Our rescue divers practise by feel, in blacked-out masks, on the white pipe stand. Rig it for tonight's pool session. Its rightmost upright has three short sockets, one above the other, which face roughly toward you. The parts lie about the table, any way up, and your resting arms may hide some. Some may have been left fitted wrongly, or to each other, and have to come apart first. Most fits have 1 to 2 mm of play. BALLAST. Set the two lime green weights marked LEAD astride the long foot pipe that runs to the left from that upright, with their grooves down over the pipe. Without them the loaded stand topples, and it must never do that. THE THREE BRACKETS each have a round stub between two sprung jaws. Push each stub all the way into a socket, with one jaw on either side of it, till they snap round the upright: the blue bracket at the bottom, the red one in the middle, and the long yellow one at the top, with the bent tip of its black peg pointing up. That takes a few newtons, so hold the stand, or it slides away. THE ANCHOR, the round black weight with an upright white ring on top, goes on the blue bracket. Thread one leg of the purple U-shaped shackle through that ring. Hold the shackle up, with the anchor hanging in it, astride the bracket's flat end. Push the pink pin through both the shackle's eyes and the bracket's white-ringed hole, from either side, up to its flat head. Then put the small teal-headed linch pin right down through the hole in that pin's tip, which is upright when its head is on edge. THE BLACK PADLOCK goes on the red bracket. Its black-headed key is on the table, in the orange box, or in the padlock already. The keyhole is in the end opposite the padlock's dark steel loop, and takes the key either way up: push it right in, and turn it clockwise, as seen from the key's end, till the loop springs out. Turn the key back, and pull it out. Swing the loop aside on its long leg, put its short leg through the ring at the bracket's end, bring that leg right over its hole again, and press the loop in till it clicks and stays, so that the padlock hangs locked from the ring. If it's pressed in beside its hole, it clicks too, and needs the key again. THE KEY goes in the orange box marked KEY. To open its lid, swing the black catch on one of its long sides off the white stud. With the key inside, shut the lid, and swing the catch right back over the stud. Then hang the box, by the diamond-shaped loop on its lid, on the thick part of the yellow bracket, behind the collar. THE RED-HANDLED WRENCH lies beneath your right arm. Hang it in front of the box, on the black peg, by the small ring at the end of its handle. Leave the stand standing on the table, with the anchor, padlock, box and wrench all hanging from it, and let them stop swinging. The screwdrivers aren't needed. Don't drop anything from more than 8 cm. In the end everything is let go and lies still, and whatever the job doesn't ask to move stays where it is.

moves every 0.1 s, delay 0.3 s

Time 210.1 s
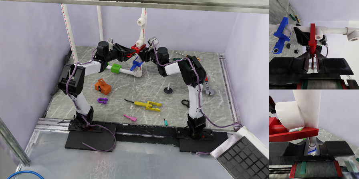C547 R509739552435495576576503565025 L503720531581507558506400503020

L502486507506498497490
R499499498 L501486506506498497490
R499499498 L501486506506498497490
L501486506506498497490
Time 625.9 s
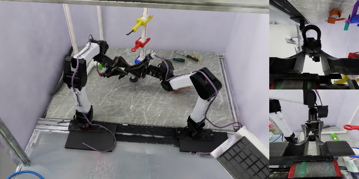C547 R493723496406479526525507597026 L494730496580555478527499596053

R500500504 L499501503
R500500504 L499501503
R500500504 L499500503
R500500504 L499501503
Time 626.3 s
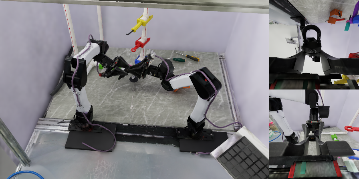C547 R493723496405479524524505597026 L494730495580555477527500596053

R500500504 L499501502
R501500503 L500500501
R501500503
R501500502
R501500502
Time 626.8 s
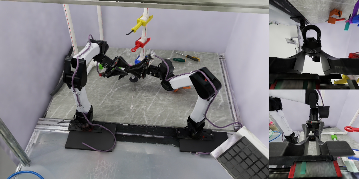C547 R493723496405479524524504597026 L493730496580555478527499596053

R502499501
R503497501
R504494500
R506491499
R509487498
R511483497
R510484497
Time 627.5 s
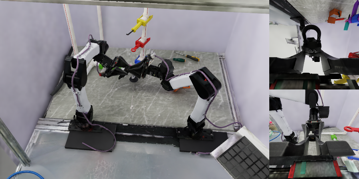C547 R493723496405479525524504597026 L493730496580555478527498596053

R508486497
R507487498 L498502501
R507487498 L498502502
R507487498 L498502501
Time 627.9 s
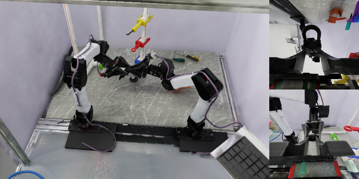C547 R494723496405481526525506597026 L494730495581554477528499596053

R507487498 L498502501
R506487498 L498502501
R505488498501500503490 L498503501
R504490499501500503490 L498503502
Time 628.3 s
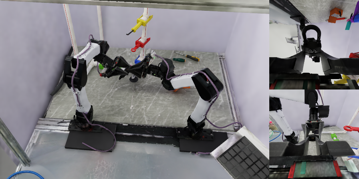C547 R494722495405481526525506597026 L494729495581554477528499596053

R503491499501500503490 L498503502
R502492500502500503490 L498504502
R502493500502500502490 L498503502
R502493500502500502490 L498503502
